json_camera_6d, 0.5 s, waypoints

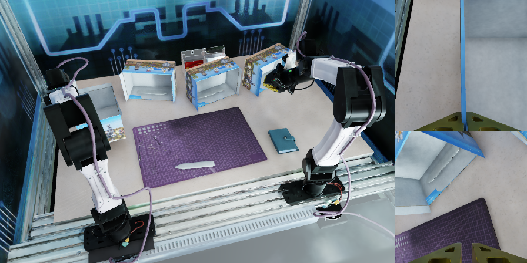R 252 -170 1118, -57 11 81, 75 47 46, 7. L -411 -58 1045, -20 12 97, 94 -26 22, 2. Camera 856, -1 -68 -73
{"right": {"position": [0.252, -0.170, 1.118], "rotation": [0.336, -0.874, 0.350, 0.748, 0.474, 0.464], "gripper": 0.007}, "left": {"position": [-0.411, -0.058, 1.045], "rotation": [-0.277, -0.959, 0.061, 0.940, -0.257, 0.225], "gripper": 0.002}}

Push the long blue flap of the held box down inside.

{"right": {"position": [0.104, -0.162, 1.060], "rotation": [-0.279, -0.943, 0.179, 0.783, -0.116, 0.612], "gripper": 0.007}, "left": {"position": [-0.261, 0.001, 0.978], "rotation": [-0.559, -0.817, -0.141, 0.670, -0.545, 0.503], "gripper": 0.000}}
